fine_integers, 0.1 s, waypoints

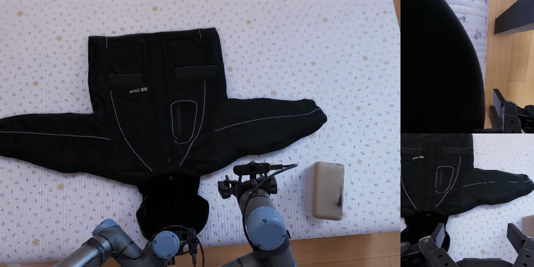R 370 -366 427, 49 -1 -87, 1 -100 1, 87. L 205 -132 22, -1 1 -100, -100 -2 1, 52. Camera 221 -215 1497, 25 -4 -97, -8 -100 2
37040,-36635,42724,30282,233,7964,8725,20485,-13206,2156,22471,-21939,-166,5203

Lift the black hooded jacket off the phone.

37041,-36636,42725,30282,232,7964,8726,20554,-13285,2303,22495,-21861,-62,4836
